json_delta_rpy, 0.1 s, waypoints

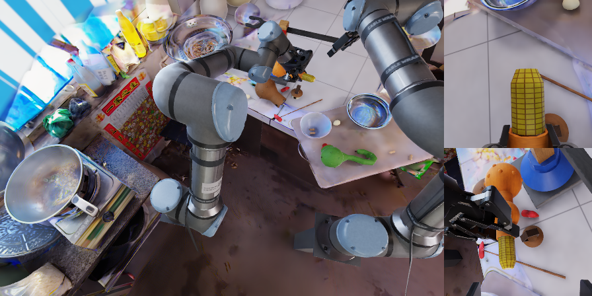R 645 -201 291, -3 43 -90, 75 -59 -31, 88. L 629 -105 167, 19 -51 -84, -83 38 -42, 35. Camera -108 3 973, 38 19 -91, 21 -97 -11

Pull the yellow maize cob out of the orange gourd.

{"right": {"position": {"x": -12.2, "y": -14.8, "z": -3.0}, "rotation": {"roll": 1.9, "pitch": 0.7, "yaw": 1.0}}, "left": {"position": {"x": 0.3, "y": 0.0, "z": 0.7}, "rotation": {"roll": 0.0, "pitch": 0.2, "yaw": 0.0}, "grip": 0.00}}
